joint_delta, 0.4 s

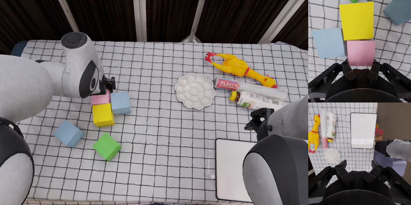R joints 0 -40 0 -153 1 113 45, 335 -245 314, 1 1 -100, -100 0 -1, 85. L joints 0 28 -2 -121 1 149 123, 576 227 48, 0 -1 -100, -16 99 -1, 64. Camera 225 0 831, 38 1 -93, 7 -100 2

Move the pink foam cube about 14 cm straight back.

L514508501547498461518460
